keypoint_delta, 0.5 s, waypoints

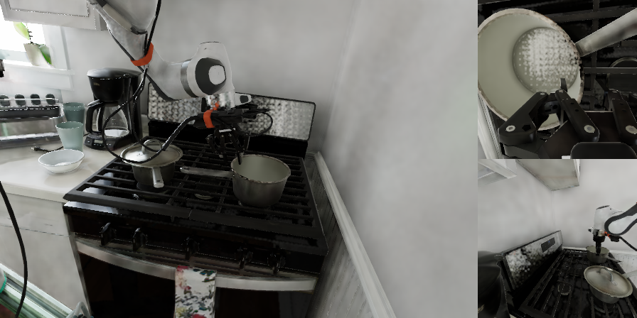R 15 342 732, 26 96 -7, -94 27 19, 42. Camera 480, 4 41 91, 99 -10 0

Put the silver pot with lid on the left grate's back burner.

R507525501496501498506500500
